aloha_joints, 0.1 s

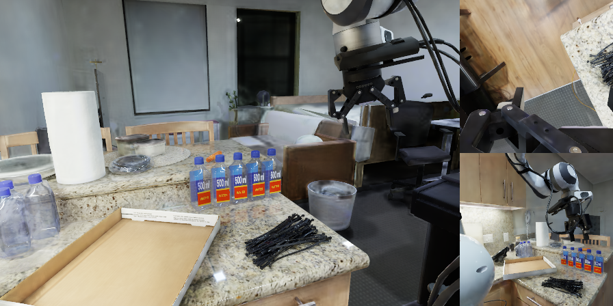R joints -10 -17 1 -129 -12 110 32, 436 -120 310, -9 -19 -98, 57 79 -21, 88. Camera 11 435 422, 87 -43 -24, -45 -89 -2
[-0.178, -0.290, 0.016, -2.257, -0.217, 1.913, 0.565, 0.99]

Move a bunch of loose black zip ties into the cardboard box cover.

[-0.164, -0.119, 0.080, -2.192, -0.146, 2.039, 0.908, 0.99]
